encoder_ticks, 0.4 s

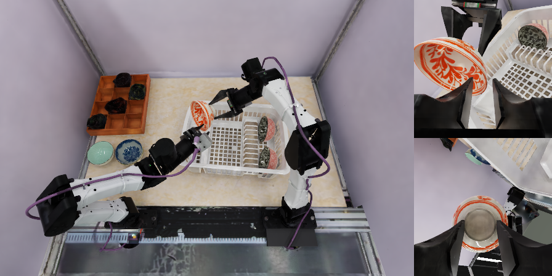R joints 20 109 105 -64 -49 79, 341 -24 266, -3 79 -61, -78 -40 -48, 49. L joints -56 66 33 33 -11 32, 264 12 256, 72 -70 -1, -60 -61 -51, 30. Camera -154 -17 947, 48 3 -87, 0 -100 -3
2276,3290,3243,1318,1495,2952,49,1416,2799,2425,2419,1919,2411,30

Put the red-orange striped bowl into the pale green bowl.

2276,3290,3243,1318,1495,2952,8,1415,2814,2437,2404,1911,2409,16
